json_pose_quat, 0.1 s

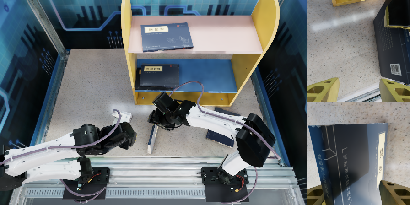R 215 -5 99, 20 43 -88, -22 -86 -46, 43. L 137 116 170, 52 -28 -81, -33 -94 12, 45. Camera -167 -3 945, 50 1 -86, 0 -100 -1
{"right": {"position": [0.215, -0.005, 0.099], "rotation": [0.232, -0.961, 0.134, -0.072], "gripper": 0.043}, "left": {"position": [0.137, 0.116, 0.170], "rotation": [0.107, 0.940, -0.145, 0.291], "gripper": 0.045}}

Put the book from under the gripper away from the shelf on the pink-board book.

{"right": {"position": [0.212, -0.011, 0.109], "rotation": [0.232, -0.961, 0.131, -0.067], "gripper": 0.030}, "left": {"position": [0.133, 0.119, 0.163], "rotation": [0.094, 0.943, -0.164, 0.273], "gripper": 0.044}}
